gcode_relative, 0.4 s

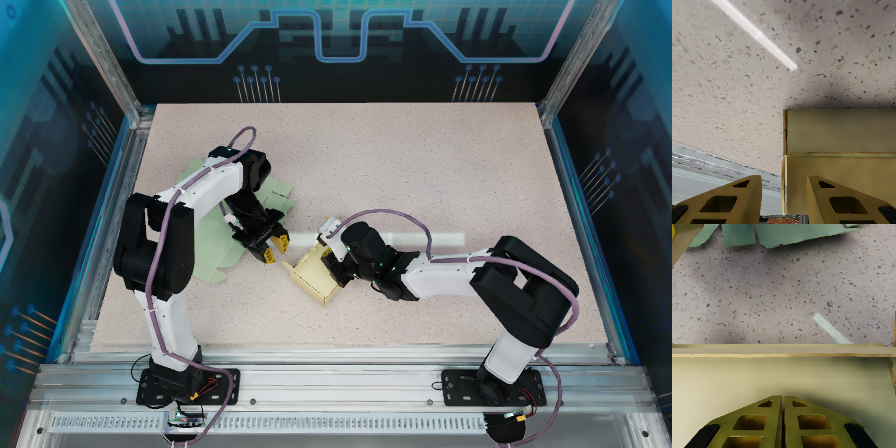R 272 27 53, 49 59 -64, 77 -64 0, 0. L 261 139 78, -35 -37 -86, 75 -66 -2, 23. Camera -167 7 946, 50 0 -86, 0 -100 0

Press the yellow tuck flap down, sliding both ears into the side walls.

T1 G91 G1 X0.4 Y0.0 Z0.0
T2 G91 G1 X-6.9 Y-7.0 Z-15.0 A0.1 B-0.2 C0.1 S24.2
